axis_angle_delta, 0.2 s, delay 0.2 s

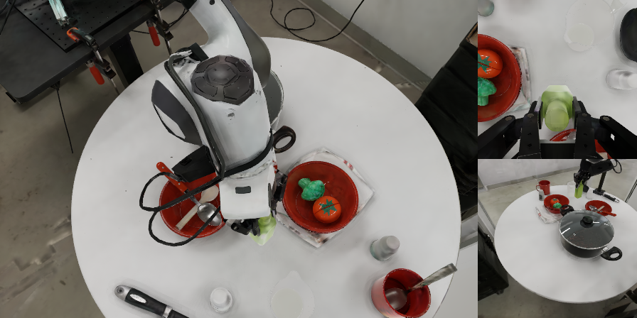R 776 -164 142, 26 -1 -97, -4 -100 0, 36. Camera 878 -336 774, -32 34 -89, 74 68 -1

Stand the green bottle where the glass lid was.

position: -0.6 7.9 3.6; rotation: 0.10 0.19 0.98 4.2; gripper: 0.0
